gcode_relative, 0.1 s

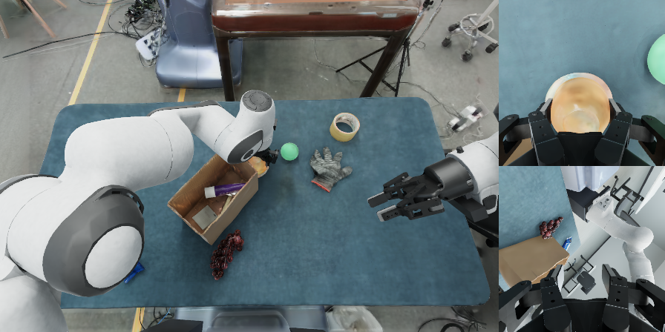R 387 -283 304, -36 85 -39, -70 3 71, 47. L 607 -16 28, 0 0 -100, -17 -98 0, 61. Camera 225 -29 847, 40 4 -91, 6 -100 -2

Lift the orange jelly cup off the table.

T1 G91 G1 X0.0 Y0.0 Z0.0 A0.0 B0.0 C0.0 S47.1
T2 G91 G1 X1.9 Y-0.9 Z14.4 A-0.9 B0.5 C0.4 S21.4
